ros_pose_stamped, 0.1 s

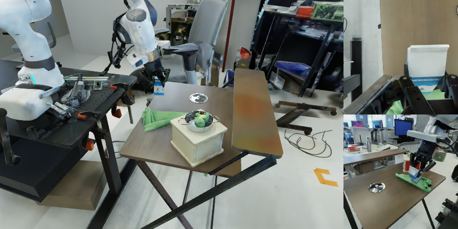R 527 134 126, 6 38 -93, 100 3 8, 37. Camera 865 -683 574, -26 77 -58, 95 32 0
pose: {position: {x: 0.5267, y: 0.1339, z: 0.1257}, orientation: {x: -0.676, y: -0.711, z: -0.159, w: 0.111}}
gripper: {position: 0.0367}

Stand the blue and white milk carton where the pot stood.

pose: {position: {x: 0.5249, y: 0.1854, z: 0.1154}, orientation: {x: -0.675, y: -0.681, z: -0.214, w: 0.187}}
gripper: {position: 0.0002}
